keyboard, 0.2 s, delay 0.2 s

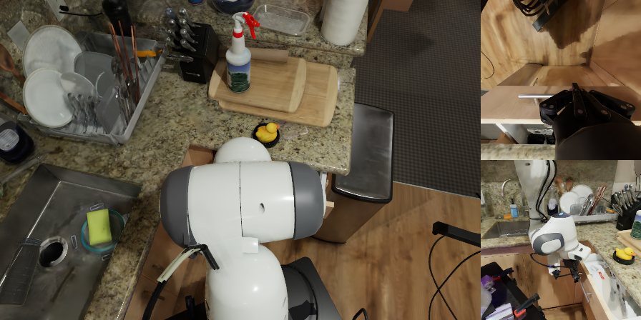R 31 1012 393, 5 98 21, -97 0 24, 0. Camera 1073, -1 87 50, 100 1 0

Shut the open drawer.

> d6 f1 w29 i4 l1
